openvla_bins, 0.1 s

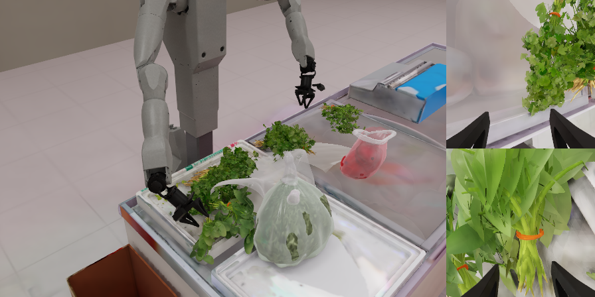R -79 261 1437, 74 67 13, -67 70 25, 50. L 423 -229 2056, -13 98 -14, -66 -19 -73, 55. Base. Camera 1082, 0 -83 -56

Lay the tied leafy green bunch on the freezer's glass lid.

131 132 124 127 130 129 140 127 128 128 127 128 129 157 128 128 128
